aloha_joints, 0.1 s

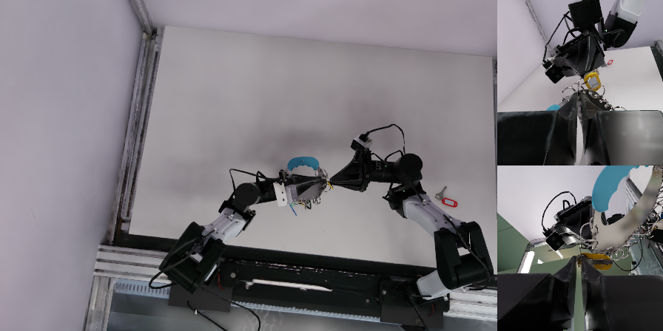R joints 20 101 44 56 -70 108, 274 -25 220, -2 100 0, -31 -1 -95, 2. L joints -30 85 24 75 44 5, 266 26 215, 27 -95 18, -92 -31 -25, 2. Camera 11 173 1369, 23 3 -97, 11 -99 0
[-0.520, 1.490, 0.418, 1.306, 0.762, 0.092, 0.02, 0.352, 1.762, 0.773, 0.979, -1.220, 1.881, 0.02]

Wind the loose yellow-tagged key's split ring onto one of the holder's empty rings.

[-0.520, 1.490, 0.418, 1.308, 0.762, 0.092, 0.00, 0.357, 1.752, 0.761, 0.979, -1.207, 1.881, 0.00]
